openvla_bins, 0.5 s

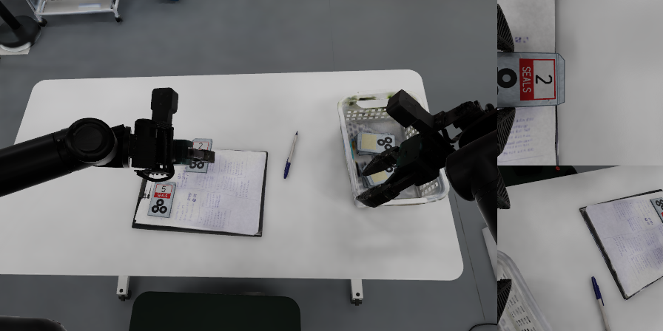R 236 47 741, -53 41 74, 39 -65 65, 72. L -129 -17 894, 25 7 96, 97 2 -26, 57. Camera 858, -7 -41 -91

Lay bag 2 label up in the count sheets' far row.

162 134 127 147 154 65 196 119 125 139 130 102 136 115
